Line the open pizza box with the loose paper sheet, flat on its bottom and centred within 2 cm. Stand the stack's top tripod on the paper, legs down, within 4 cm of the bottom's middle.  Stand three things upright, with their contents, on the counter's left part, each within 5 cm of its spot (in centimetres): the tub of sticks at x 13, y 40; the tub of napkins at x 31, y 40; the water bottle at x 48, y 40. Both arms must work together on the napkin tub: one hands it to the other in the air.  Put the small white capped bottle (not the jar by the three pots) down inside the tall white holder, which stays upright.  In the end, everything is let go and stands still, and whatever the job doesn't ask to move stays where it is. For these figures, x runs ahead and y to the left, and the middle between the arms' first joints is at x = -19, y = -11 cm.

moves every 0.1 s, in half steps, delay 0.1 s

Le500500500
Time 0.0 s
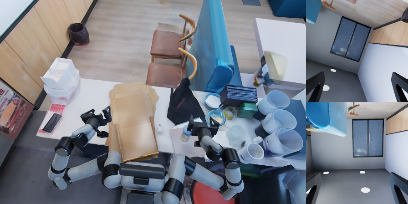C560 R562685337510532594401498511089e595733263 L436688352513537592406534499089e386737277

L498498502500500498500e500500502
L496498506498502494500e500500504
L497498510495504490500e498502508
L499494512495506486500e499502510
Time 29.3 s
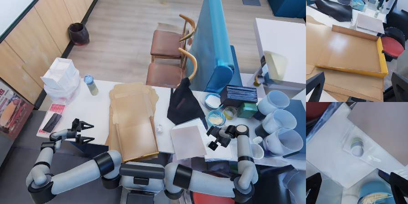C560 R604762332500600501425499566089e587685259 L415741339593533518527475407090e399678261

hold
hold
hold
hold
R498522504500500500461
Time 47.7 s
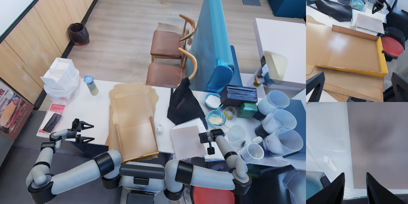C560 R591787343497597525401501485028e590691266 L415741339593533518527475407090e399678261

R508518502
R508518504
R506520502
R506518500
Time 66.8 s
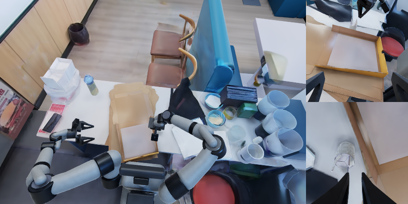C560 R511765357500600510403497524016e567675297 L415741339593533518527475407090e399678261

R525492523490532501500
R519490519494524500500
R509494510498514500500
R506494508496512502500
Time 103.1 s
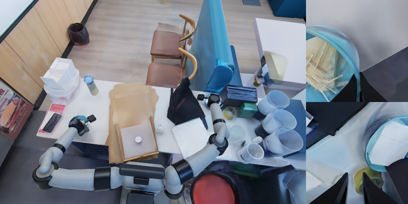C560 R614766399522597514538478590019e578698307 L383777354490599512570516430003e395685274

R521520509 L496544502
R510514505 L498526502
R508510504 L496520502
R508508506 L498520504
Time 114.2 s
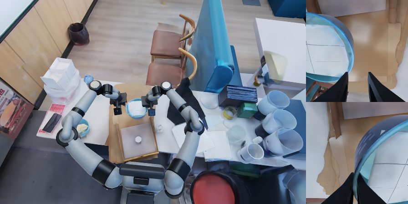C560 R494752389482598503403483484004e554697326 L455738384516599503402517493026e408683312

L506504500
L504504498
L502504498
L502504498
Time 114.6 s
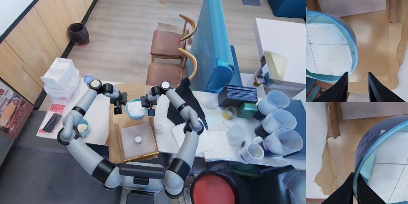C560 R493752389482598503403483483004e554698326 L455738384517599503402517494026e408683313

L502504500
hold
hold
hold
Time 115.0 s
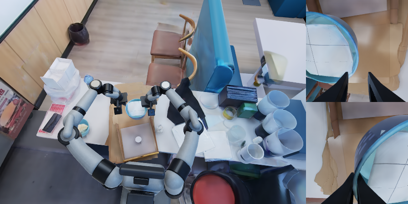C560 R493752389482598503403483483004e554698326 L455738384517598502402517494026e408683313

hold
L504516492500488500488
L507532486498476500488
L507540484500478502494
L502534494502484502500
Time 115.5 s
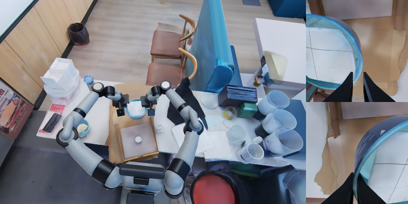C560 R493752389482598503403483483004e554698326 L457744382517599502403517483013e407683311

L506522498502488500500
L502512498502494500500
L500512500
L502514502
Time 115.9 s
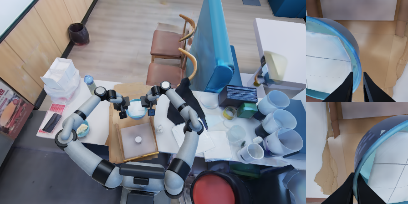C560 R493752389482598503403483483004e554698326 L458747382517599504404517479013e406684310

L504516500
L502518500
L502518500
L504518500
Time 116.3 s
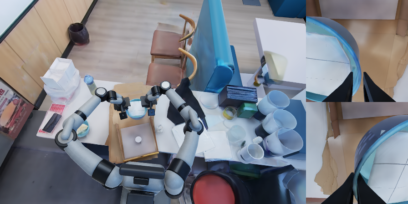C560 R493752389482598503403483483004e554698326 L458750382517598505404517479014e406684310

L504516500
L502510500
L502506500
hold
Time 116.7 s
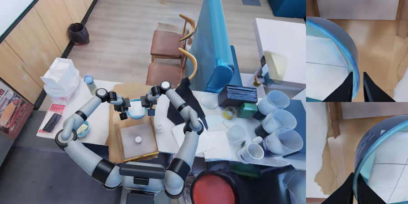C560 R493752389482598503403483483004e554698326 L458752382517599504404517478014e406685310

hold
hold
hold
hold
hold
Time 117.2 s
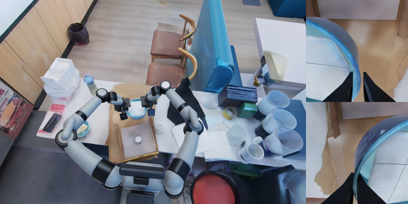C560 R493752389482598503403483483004e554698326 L458752382517598505404517478014e406685310

hold
L500500500500498500487
L500500500500498500487
hold
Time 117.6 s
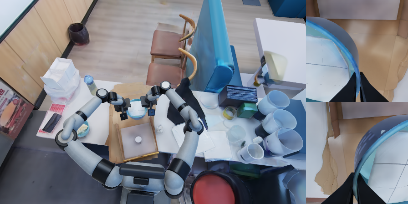C560 R493752389482598503403483483004e554698326 L459752382516599505404517478004e406685310

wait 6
R500498500500500500516
R500500500500500500516
R500500500500500500514
hold
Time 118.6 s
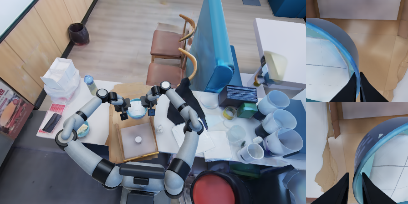C560 R493752389482598503403483483018e554698326 L459752382516599505404517477004e406685310

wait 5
R500494500
R502488500
R502482500
R504480500
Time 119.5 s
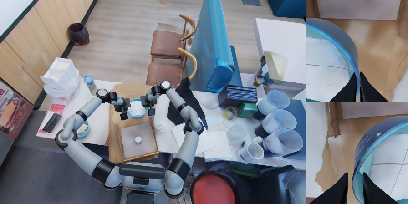C560 R493750389482598503403483483019e553697326 L459752382516599505404517477004e406685310

R506476500 L484504501500494500497
R506470500 L468506504500486500497
R508466500 L446512507500474500497
R508466498 L434514510500468500497
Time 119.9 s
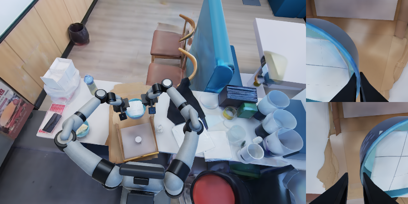C560 R495745389482598503403482483019e552694325 L453754382516599506406517470004e404685308

R512468495 L428514510500466500497
R516470495 L428514510500464498497
R524476493 L426514510500462498497
R532480490e507470480 L424514510500462500497
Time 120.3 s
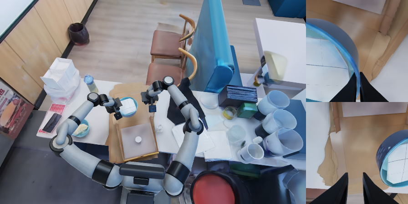C560 R495738388481598503403482482019e552690324 L440757384514599509415517449004e401685303

R537484488e511470477 L425516512502460500497
R531480486 L425516512502460498497
R531480484 L422516510500460498497
R531488482 L422516510500460500497
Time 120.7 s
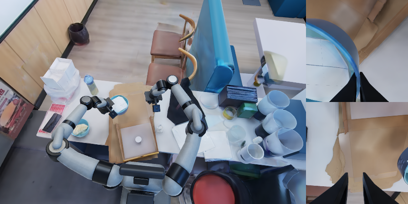C560 R502735386483598504403484483019e554686320 L426760386511599513431517429004e399685298

R529488480 L422518510500460500497
R529488480 L424518508500460500497
R519492487 L422518508500460500497
R510498493 L422516508500460500497
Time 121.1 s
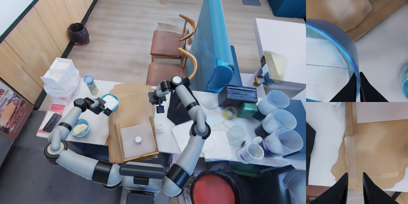C560 R507733384483598504403484483019e557684317 L411763388507599516452517414004e398686297

R500502494 L422518510500460500497
R500502494 L422518508500462500497
R500502496 L424520508500462500497
R500502496 L422518508500462500497
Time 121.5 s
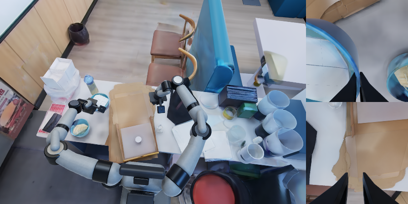C560 R507733383483598504403484483019e557684317 L397766389502599516476516404004e397687297

L424520508500462500497
L428522508500464500497
L436532509502468500497
L447544511502474498497
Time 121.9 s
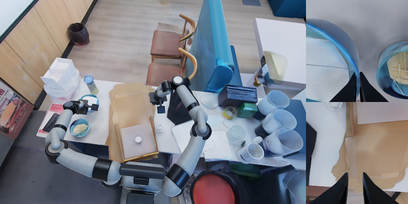C560 R507733383482598503403483483019e557684317 L381771390497599516500516401004e396690299

L468558506500484498497
L484556503500490500497
L494548504
L496528502
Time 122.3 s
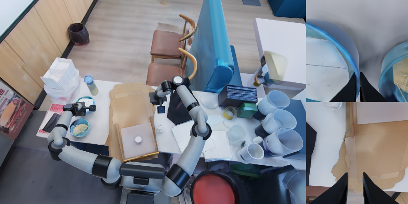C560 R507733383482598503403483483019e557684317 L377781391497599517507517402004e396693303

L496522500
L498522502
L498522502
L498522500
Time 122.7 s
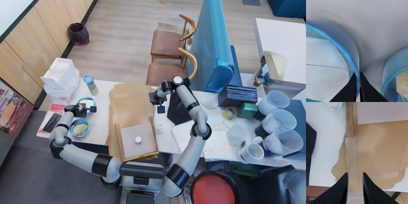C560 R507733383482598503403483483019e557684317 L377785391497599516508517402004e396695304

L498518500
L498514502
L496514500
L496514500
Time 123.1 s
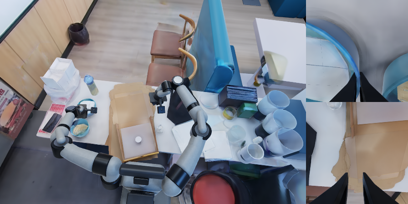C560 R507733383482598503403483483019e557684317 L377788391497599516508517402004e396696305

L496514500
L498510500
L498508498
L500508498
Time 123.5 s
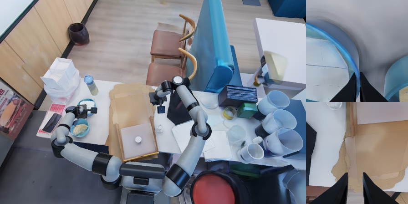C560 R507733383482598503403483483019e557684317 L377789391497598517508517402004e396697306

L500508498
L500508498
L500508498
L500508498
L500504500
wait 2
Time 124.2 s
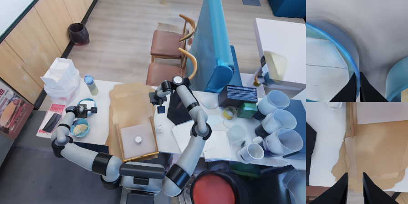C560 R507733383482598503403483483019e557684317 L377789392497598518508518402004e397697306

hold
L500502498498500500514
L500502500498500500510
L500500500500500500508
L496494500
L496492500
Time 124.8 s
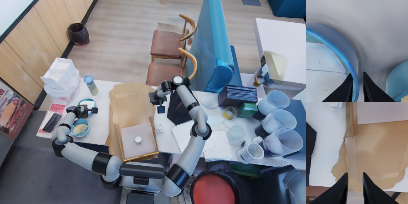C560 R507733383482598503403483483019e557684317 L378790392497599517508517402013e397698307

L498496500
L498484500
L500472498
L500456498
L500448496
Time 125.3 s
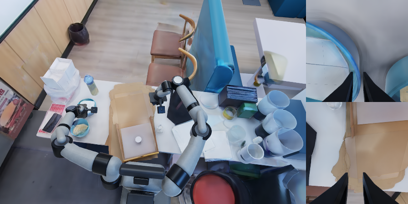C560 R507733383482598503403483483019e557684317 L377786392497599517508517402013e396696305

L502440494
L506438492
L512438491
L517442487
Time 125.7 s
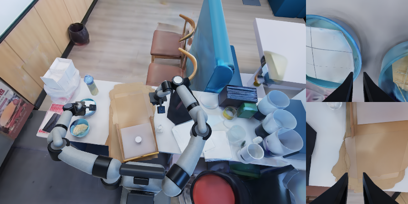C560 R507733383482598503403483483019e557684317 L378774390496598517508517402013e396691300

L523444485
L523444485
L514464491
L506484496
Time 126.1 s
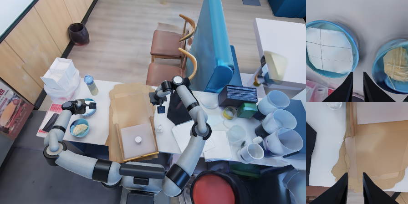C560 R507733383482598503403483483019e557684317 L382764389496598518507518402013e396687295

L502500496
L502504496
L502504496
L502502496
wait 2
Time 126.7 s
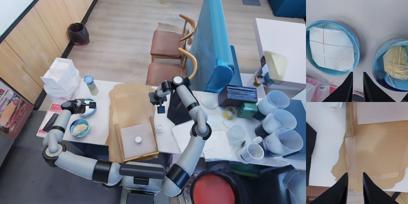C560 R507733383482598503403483483019e557684317 L382764388497598518508518402013e396686294

hold
hold
hold
hold
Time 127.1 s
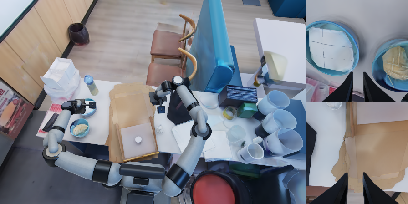C560 R507733383482598503403483483019e557684317 L382764388497598518508518402013e396686294

hold
hold
hold
hold
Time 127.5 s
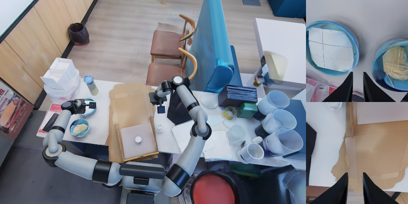C560 R507733383482598503403483483019e557684317 L382764388497598518508518402013e396686294

hold
hold
hold
hold
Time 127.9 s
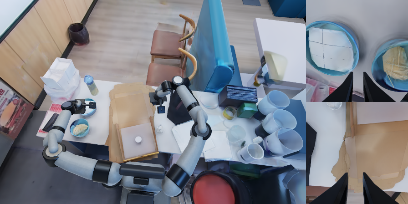C560 R507733383482598503403483483019e557684317 L382764388497598518508518402013e396686294

done
